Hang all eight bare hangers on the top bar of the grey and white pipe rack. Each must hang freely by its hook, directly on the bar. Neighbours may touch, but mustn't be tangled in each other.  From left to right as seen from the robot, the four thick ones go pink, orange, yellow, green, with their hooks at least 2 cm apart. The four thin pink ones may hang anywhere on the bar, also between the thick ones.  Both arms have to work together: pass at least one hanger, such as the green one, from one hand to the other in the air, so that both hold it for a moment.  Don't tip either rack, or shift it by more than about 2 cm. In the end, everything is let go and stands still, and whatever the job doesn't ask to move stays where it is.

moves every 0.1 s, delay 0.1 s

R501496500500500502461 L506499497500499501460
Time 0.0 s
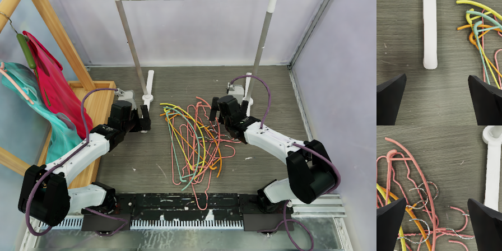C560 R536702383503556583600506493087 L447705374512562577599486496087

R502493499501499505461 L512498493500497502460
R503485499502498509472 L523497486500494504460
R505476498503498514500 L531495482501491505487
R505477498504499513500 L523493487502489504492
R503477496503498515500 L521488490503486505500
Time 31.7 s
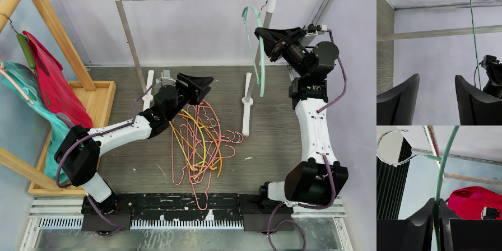C560 R550608394444479580492598520007 L517657386558503581508400497050

R503496519509502499494
R502493516509502499494
R500496512508502499494 L499498500
R499499511507502499494
R497504510506502499494
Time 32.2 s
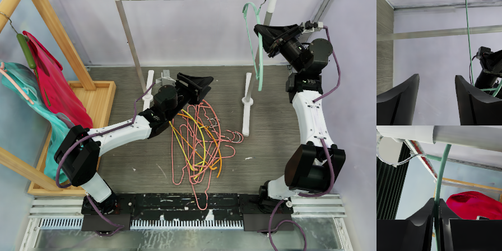C560 R551611402444477579493597523007 L517656386558502581508400497050

R497508510505502499494
R497512508505502499494
R498515508504502499494
R499518507503502499494
R499517506
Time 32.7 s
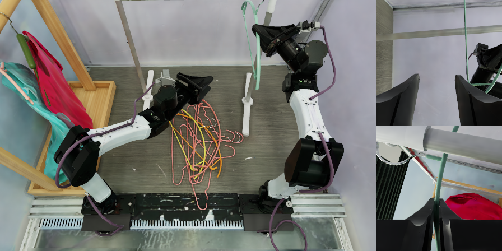C560 R551613405444474578493596527007 L517656386558502581508400497050

R499516505
R499515504
R499514504
R499514504
R499512503
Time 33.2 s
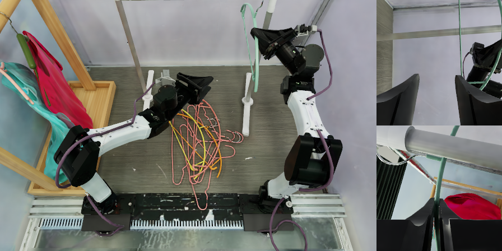C560 R551617406444473578493596527007 L517656386558502581508400497050

R499510503
R499509503
R499508503
R499508503
R499509503
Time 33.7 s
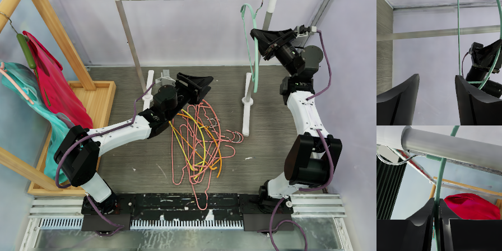C560 R551618406444473578493596528007 L517656386558502581508400497050

R499509503
R499509503
R499509503
R499509503
R499507503
R500504502
R500502501
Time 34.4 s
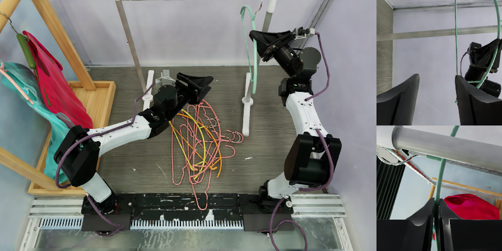C560 R550619406445473579493596528007 L517656386558502581508400497050

hold
hold
hold
R500501501500500500526
R500501501500500500526
R500501501500500500523
